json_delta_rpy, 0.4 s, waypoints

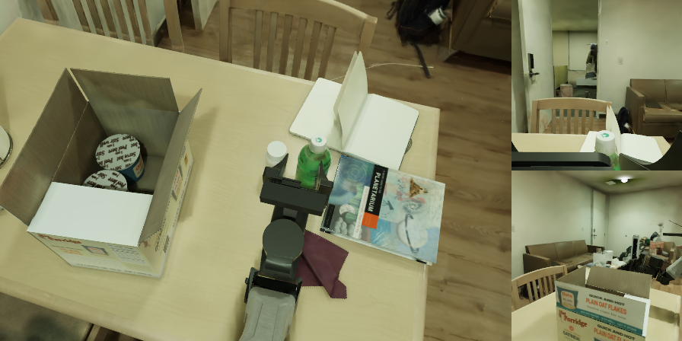R 536 19 209, 98 1 18, 1 -100 0, 59. Camera 145 0 814, 50 14 -85, 27 -96 0

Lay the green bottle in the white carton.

{"arm": {"position": {"x": 20.4, "y": -14.6, "z": -14.8}, "rotation": {"roll": 0.4, "pitch": -11.3, "yaw": 0.0}}}
